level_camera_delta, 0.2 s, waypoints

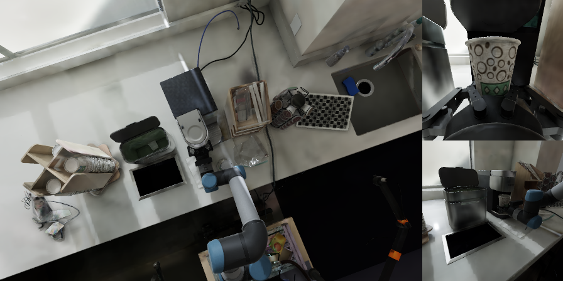R -78 1453 183, -28 4 96, 96 0 28, 65. Camera 1531, 0 99 11, 100 0 0

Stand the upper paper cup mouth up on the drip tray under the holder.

R502503503500500500499
